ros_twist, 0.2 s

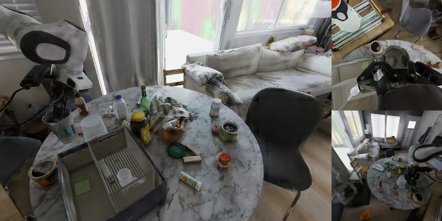R 393 93 198, -40 23 -89, 56 83 -3, 60. Camera 238 -521 584, 66 47 -59, 58 -82 0

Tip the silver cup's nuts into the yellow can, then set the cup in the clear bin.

twist: {linear: {x: -0.071, y: -0.008, z: 0.055}, angular: {x: -0.35, y: -0.43, z: -0.42}}
gripper: {position: 0.061}
